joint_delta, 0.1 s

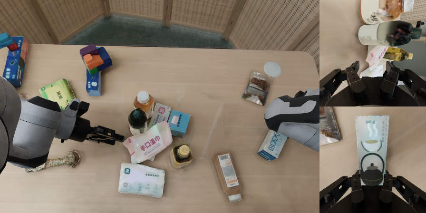R joints -20 13 -6 -149 1 162 -40, 392 -447 49, 0 -2 -100, -54 -84 2, 46. L joints 12 12 0 -154 -65 118 30, 315 147 81, -8 -84 -53, -4 -53 85, 68. Camera 112 12 895, 38 -1 -92, 5 -100 3

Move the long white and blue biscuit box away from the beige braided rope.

R486533515525521506473499 L499510494506492501507499
